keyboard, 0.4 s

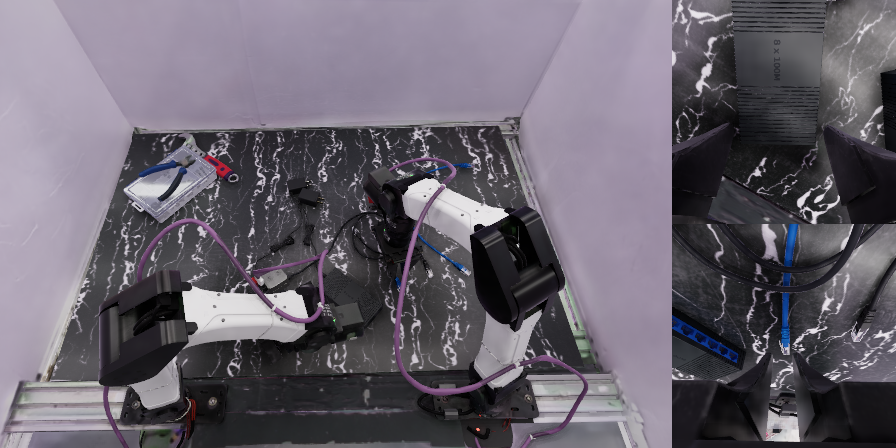R 136 794 379, 1 100 -2, 96 -1 27, 20. L -95 818 253, -35 82 46, 81 1 59, 86. Camera 843, 0 84 53, 100 0 0

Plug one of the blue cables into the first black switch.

R> f23 w1 q1 L> d4 r35 s5
